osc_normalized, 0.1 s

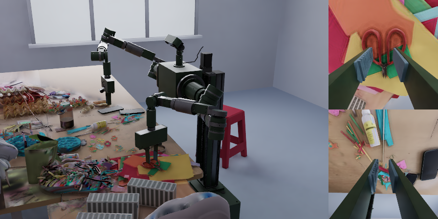R 471 -172 145, 1 0 -100, 2 -100 0, 19. L 417 450 52, 0 0 -100, -96 -29 0, 37. Base. Head 0 49. Camera 905 1837 835, -35 -87 -34, -93 37 0

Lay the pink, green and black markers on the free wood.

[0.000, 0.000, 0.000, 0.000, 0.000, 0.000, 0.56, 0.029, -0.011, 0.026, 0.012, 0.002, 0.020, 0.15, 0.000, 0.000, 0.002, 0.000, 0.000]
